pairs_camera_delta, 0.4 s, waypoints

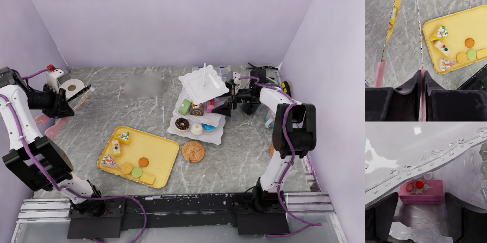R 133 -79 966, -98 2 22, 10 -85 52, 77. L -392 -35 819, 49 -3 87, 80 41 -44, 5. Camera 941, 2 -53 -85

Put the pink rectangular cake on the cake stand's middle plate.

R: position x=+6 y=-17 z=-15 rotation rx=+1.1 ry=+0.3 rz=+0.5 grip=+1 | L: position x=+0 y=+0 z=+0 rotation rx=+0.1 ry=+0.1 rz=+0.1 grip=-5
